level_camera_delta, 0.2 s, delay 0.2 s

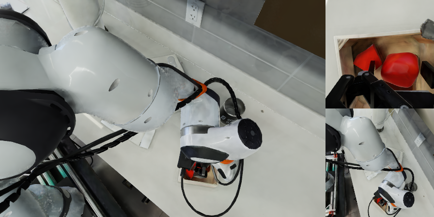R 120 771 172, -21 98 5, 25 1 97, 67. Camera 820, 0 90 44, 100 0 0

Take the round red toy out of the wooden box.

R502501501500500499499
